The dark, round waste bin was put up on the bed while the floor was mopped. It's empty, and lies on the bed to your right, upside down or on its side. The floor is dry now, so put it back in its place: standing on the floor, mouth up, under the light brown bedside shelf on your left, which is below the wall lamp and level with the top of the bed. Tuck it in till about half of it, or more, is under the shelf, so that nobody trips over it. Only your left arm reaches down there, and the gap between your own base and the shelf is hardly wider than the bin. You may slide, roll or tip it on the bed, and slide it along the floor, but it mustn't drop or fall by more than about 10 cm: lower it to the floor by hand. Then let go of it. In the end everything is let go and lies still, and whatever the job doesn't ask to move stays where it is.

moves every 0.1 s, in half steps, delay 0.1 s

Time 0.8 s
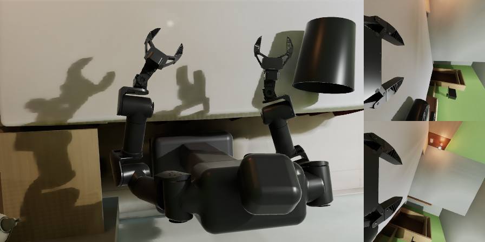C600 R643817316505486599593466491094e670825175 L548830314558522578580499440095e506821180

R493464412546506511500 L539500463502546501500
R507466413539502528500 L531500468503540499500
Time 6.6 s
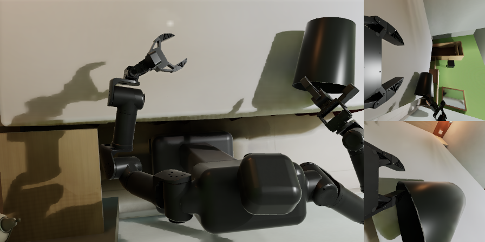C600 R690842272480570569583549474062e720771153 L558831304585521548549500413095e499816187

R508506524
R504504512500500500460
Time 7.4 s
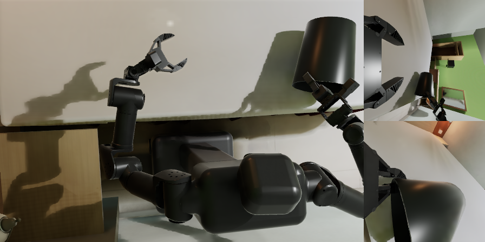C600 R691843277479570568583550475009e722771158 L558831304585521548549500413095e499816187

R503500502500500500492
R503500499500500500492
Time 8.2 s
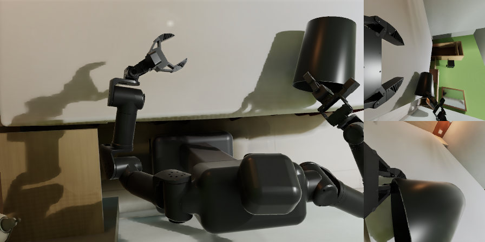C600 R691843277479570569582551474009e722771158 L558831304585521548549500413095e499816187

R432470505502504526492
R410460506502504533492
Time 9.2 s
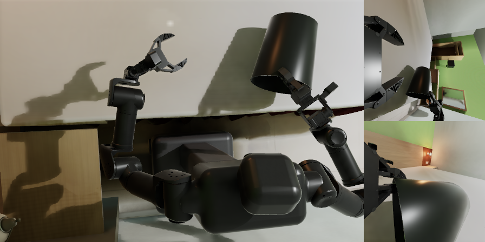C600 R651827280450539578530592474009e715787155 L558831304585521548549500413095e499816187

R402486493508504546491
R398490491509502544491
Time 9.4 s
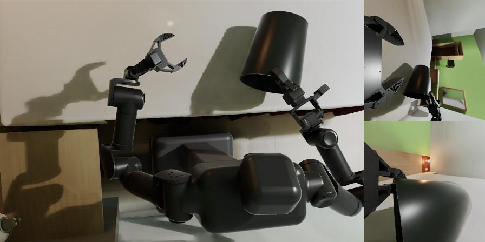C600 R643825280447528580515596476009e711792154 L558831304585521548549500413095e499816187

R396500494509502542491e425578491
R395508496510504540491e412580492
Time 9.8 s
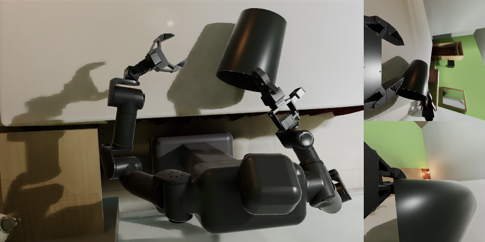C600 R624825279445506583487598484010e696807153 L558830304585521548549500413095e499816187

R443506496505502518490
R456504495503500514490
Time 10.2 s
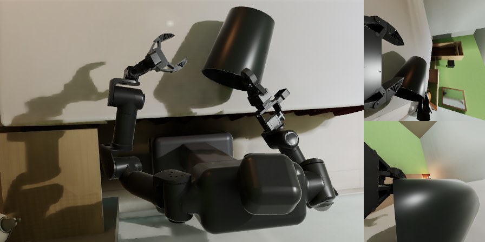C600 R613826279446497584476596488011e688813153 L558830304585521548549500413095e499816187

R492504497
R493504496
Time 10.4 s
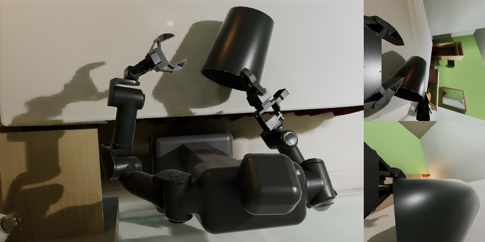C600 R613826279446497584476596488011e687813153 L558830304585521548549500413095e499816187

R493504496
R495504497
R495504497
R497504498
R497502498
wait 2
L502500501e499498502
L506504502502498501500e494496498
L512506500505496503500e488494497
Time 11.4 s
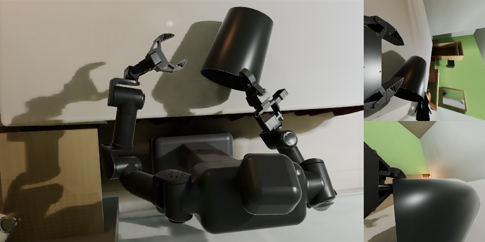C600 R613826279446497584475596488011e687813153 L558831304585521549550501413095e499816187

L519512496508496505500e481490492
L525516490510494507500e477486487
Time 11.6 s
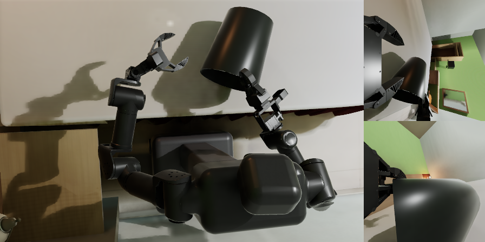C600 R613826279446497584475596488011e687813153 L559830305583520552552506415095e496814187

L528526483508494505500e472484484
L528526475508492503500e469480482
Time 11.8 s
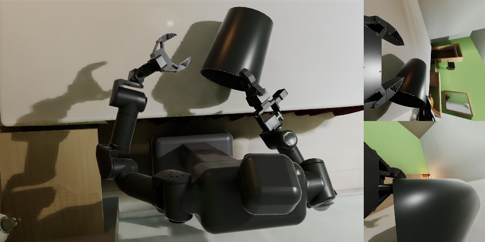C600 R613826279446497584475596488011e687813153 L561832304581520556555510417095e494813186

L527530470507490500500e467476481
L524532460507488497500e465474480
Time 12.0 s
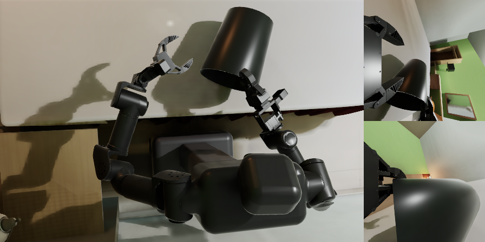C600 R613826279446497584475596488011e687813153 L563833303579518559558513419095e491811185

L516536453504486498500e465472477
L509536446501486496500e465468477
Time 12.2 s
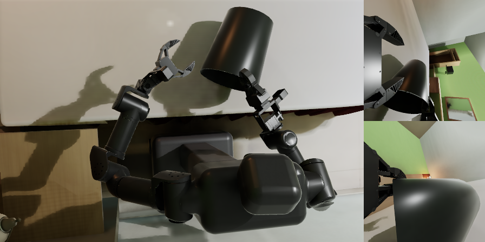C600 R613826279446497584475596487011e687813153 L564835300574515566564516425095e486807182

L500534442498484492500e465466477
L486538441495480489500e467464478
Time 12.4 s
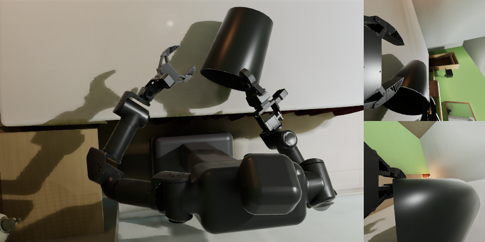C600 R613826279446497584475596487011e687813153 L563837295570512571569514429095e483804181

L476540439492478490500e468464479
L465540436489476491500e471464479
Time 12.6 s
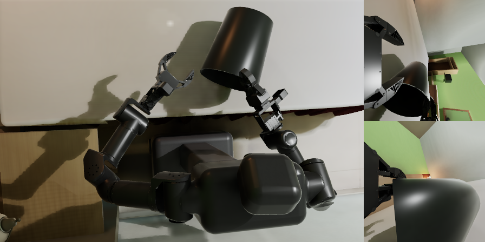C600 R613826279446497584475596487011e687813153 L561839292565510575574511434095e480801179

L459540439488476492500e473466480
L456538443487478494500e478468483
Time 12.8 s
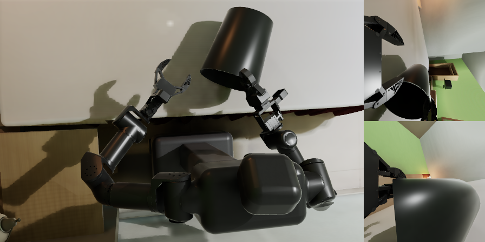C600 R613826279446497584475596487011e687813153 L556842287558510581581507441095e477797177

L455534449487480494500e481470485
L460530455489482495500e484476487
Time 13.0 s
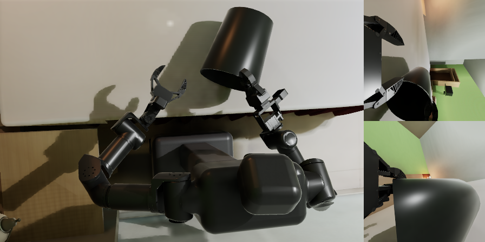C600 R613826279446497584475596487011e687813153 L551845282551512585585504448095e475794176

L471524464491486496500e489482491
L485516476494492498500e494490494
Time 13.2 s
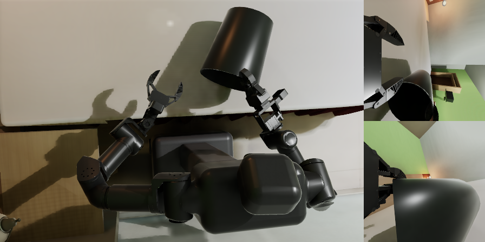C600 R613826279446497584475596487011e687813153 L547847279546514588589501454095e474792175

L494510487e498496496
L501506491
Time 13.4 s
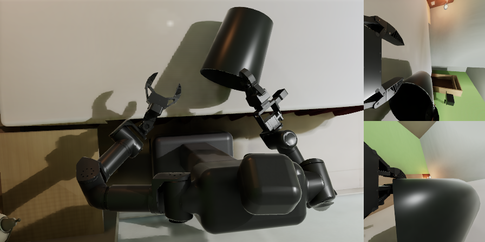C600 R613826279446497584475596487011e687813153 L546848277544515589590500456095e473791175

L503506492
L503506492
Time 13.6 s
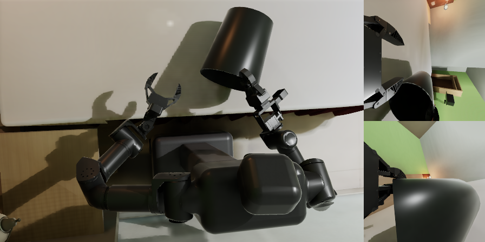C600 R613826279446497584475596487011e687813153 L545848277544515589590500456095e473791175

L503506492
L503506492
L501504496
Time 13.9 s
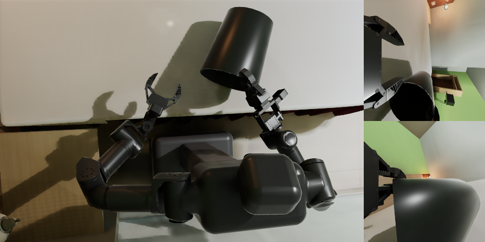C600 R613826279446497584475596487011e687813153 L546849276544515589590500456095e473791175

hold
hold
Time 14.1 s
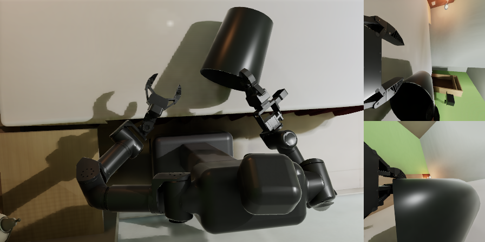C600 R613826279446497584475596487011e687813153 L546849276544515589590500456095e473791175

hold
R500500500500500500506 L526506500498500499492
L550512500499500497492
R500500500500500500514 L585514501499500497473
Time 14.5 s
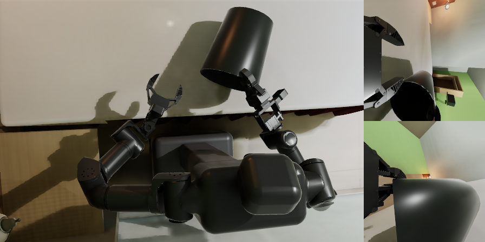C600 R613826279446497584475596487011e687813153 L551851275544516588590498456091e475794175

R500500500500500500514 L599516505499500497476
R501500498501500498530 L601510507501502498477
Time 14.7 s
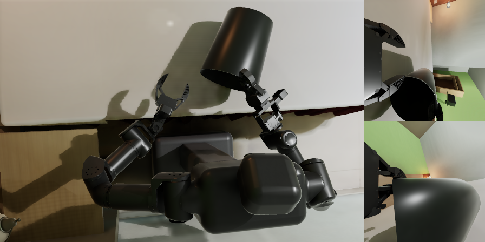C600 R612827278445497584475596487016e687813153 L558853275543517589590498456079e478798175

R503496499503500499523 L588510505502502501488
R495492485503500499524 L563506506502500501495
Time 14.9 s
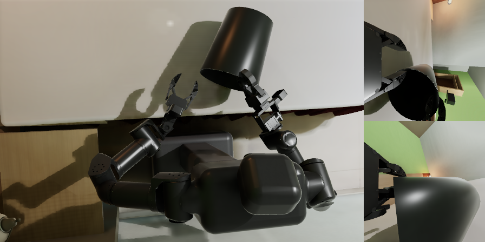C600 R612827278445497583475596487037e687813153 L570855275544517588589498455063e484805176

R491492470500500500515 L547504505
R489488452502500501509 L522500507
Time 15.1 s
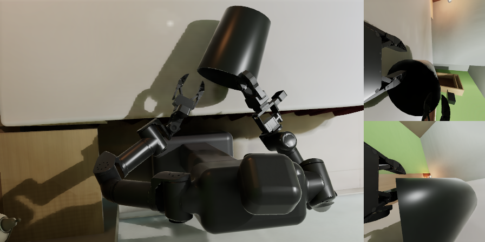C600 R611827275445498583476596486048e687812150 L575856275544517588590498456062e487808176

R491484444 L506496506
R521482442501500503500 L497496508
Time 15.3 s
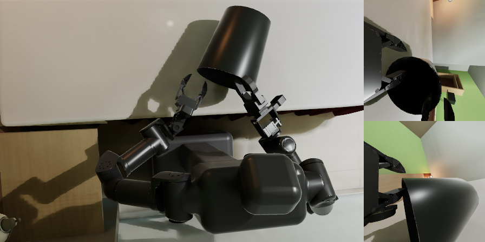C600 R610826270445497583476596487051e688810147 L576856275544517588590497455062e488809177

R549478444502498504500 L497496508
R587478462 L497496508
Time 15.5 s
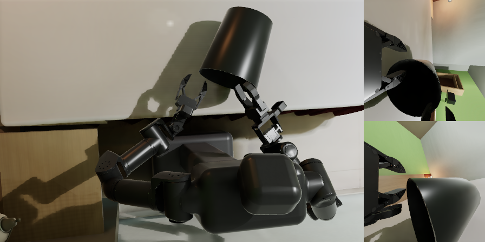C600 R612824264444496583474596487051e691805143 L576856275544517588590497456062e488809177

R612478475 L497496508
R622476489e560416482 L498498506
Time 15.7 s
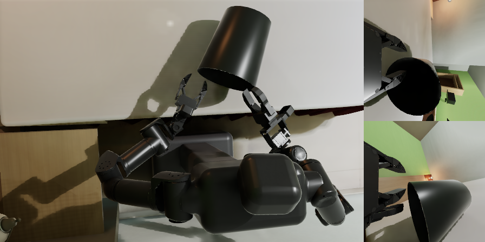C600 R625822260444495583473595487051e699795140 L576855275544516588590498456062e488809177

R620480495e544424484
R609484502502504494500
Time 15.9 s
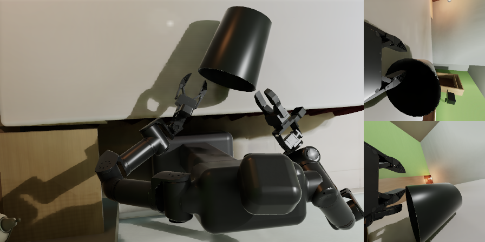C600 R634820259444495582472595487051e703789138 L576855275544516588590498456062e487809177

R592488503500504493500
R564488501
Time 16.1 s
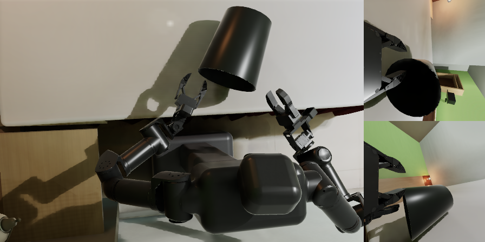C600 R644819259445496583474596487051e706783138 L576855275544516588590498456062e487809177

R548490503
R524492504
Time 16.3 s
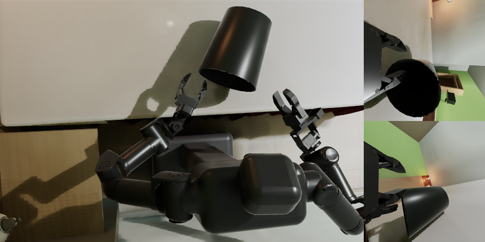C600 R651818259445497583474596487051e708779137 L576855275544516588590498456062e487809177

R508496503
R501496503
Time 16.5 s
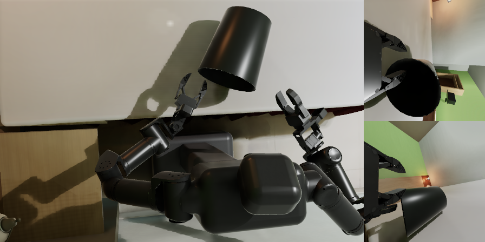C600 R652818259445497584475596487051e709778137 L576855275544516588590498456062e488809177

R501496503
R501496503
R499496502
R502496501
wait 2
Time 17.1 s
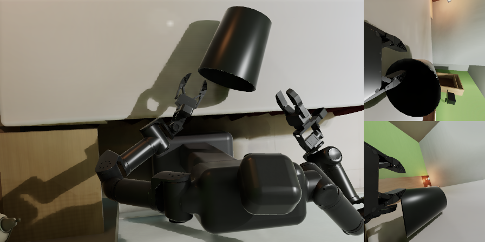C600 R652818259445497583475596487051e709778137 L576855275544516588590498456062e488809177

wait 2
L506500513502502501500
L511502527
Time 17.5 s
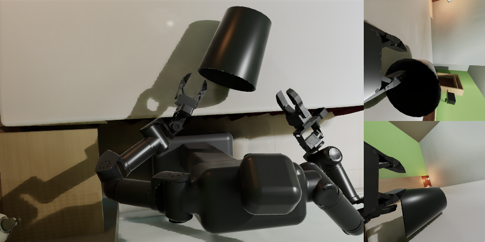C600 R652818259445497583475596487051e709778137 L576855276544516588589498455062e488809177

L516502544
L520506554
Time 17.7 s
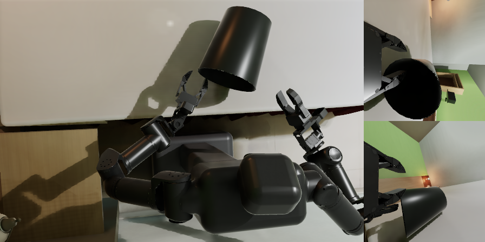C600 R652818259445497583475596487051e709778137 L578856280545516588589499455062e490811180

L520504554500502500500
L517504547
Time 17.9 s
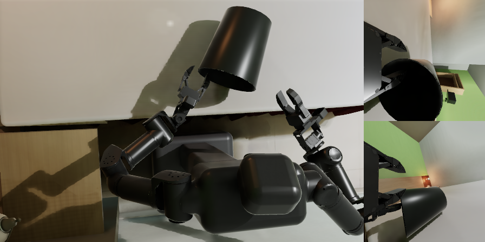C600 R652818259445497583475596487051e709778137 L580856284545516588589499454062e492812182

L512502537
L510502525502502501500
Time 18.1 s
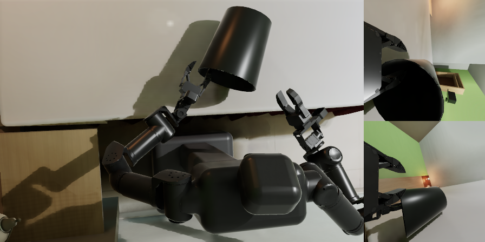C600 R652818259445497583475596487051e709778137 L582857289546516587589499454062e494813185

L504502512502502501460
L499500504500500500460
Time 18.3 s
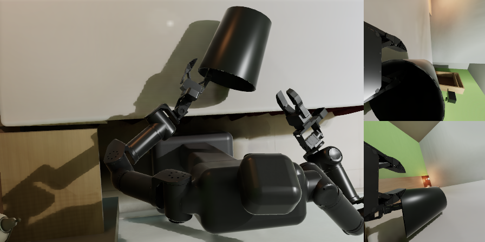C600 R652818259445497583475596487051e709778137 L582857291546516587588500453055e496814186

L500500500500500500460
L500498500500500500465
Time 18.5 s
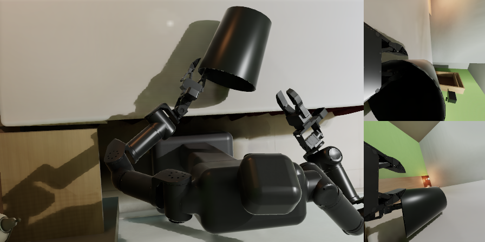C600 R652818259445497583475596487051e709778137 L582857291546516587588500453030e496814186

L500498500500500500477
L500498500500500500489
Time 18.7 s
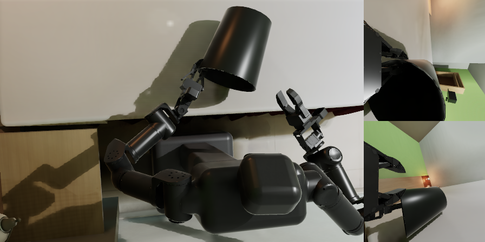C600 R652818259445497583475596487051e709778137 L582857292546516587588500453008e496814186

L501500498498500499493
L501500498498500499493
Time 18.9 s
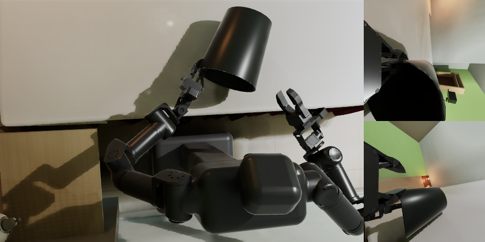C600 R652818259445497583475596487051e709778137 L582857292546516587588500453008e496814186

L503500499500500500493
hold
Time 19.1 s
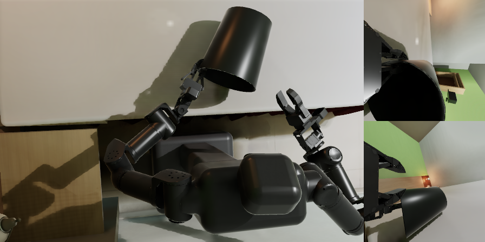C600 R652818259445497583475596487051e709778137 L582857291546516587589500453008e495814186

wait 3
L481492500494504501493
L461484498489508502493
L430468497482512505493
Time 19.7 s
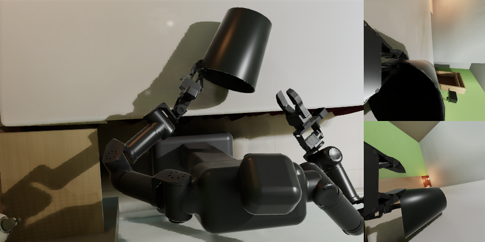C600 R652818259445497583475596487051e709778137 L580857291548519586587499451008e492811186

L417456496476514508493
L405440488473516511493
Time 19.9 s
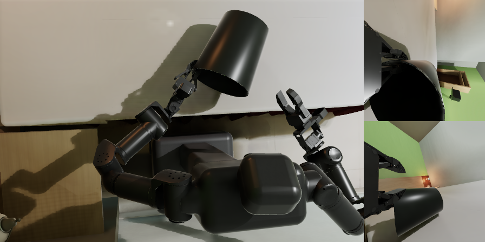C600 R652818259445497583475596487051e709778137 L570854289552531579584495446008e482801186

L404428478472518513493
L410424465471518515493
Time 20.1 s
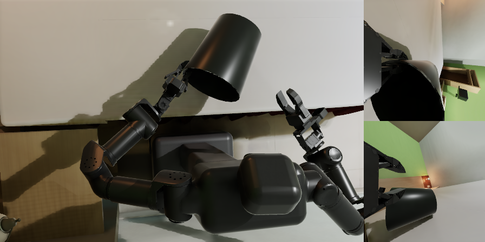C600 R652818259445497583475596487051e709778137 L563850287555539574582493443008e475791185

L416422457471518515493
L420424447472514517493
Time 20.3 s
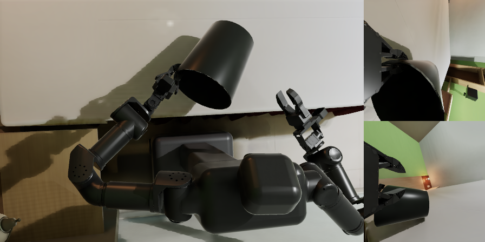C600 R652818259445497583475596487051e709778137 L554844282557551564578489439008e468776183

L419426442471512519493
L423432435471510519493
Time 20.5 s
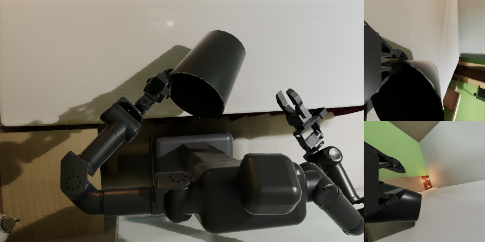C600 R652818259445497583475596487051e709778137 L545838275557562554576486436008e464762180

L422438432471506519493
L426442430473504518493
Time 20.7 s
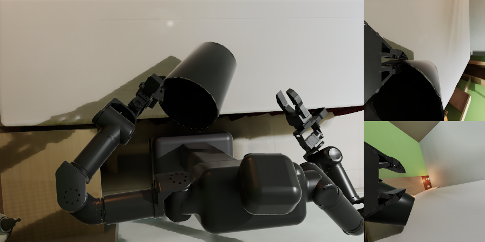C600 R652818259445497583475596487051e709778137 L534832265552574541575483436008e463747175

L427444428476504518493
L434446430479504517493
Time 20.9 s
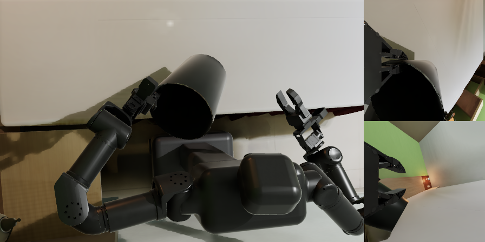C600 R652818259445497583475596487051e709778137 L529828259549580535575482437009e464739172

L434448433481506518493
L445454445486506517493
